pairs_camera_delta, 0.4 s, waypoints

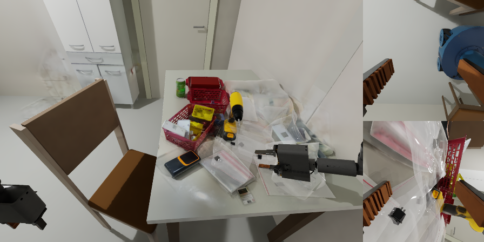R 313 151 622, -77 5 64, -39 -83 -41, 68. L -420 283 430, -3 82 56, 100 4 -1, 68. Base. Camera 575, 0 -77 -64

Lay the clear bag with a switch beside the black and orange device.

R: position x=-33 y=-7 z=+20 rotation rx=+1.2 ry=-1.3 rz=+2.3 | L: position x=+0 y=+0 z=+0
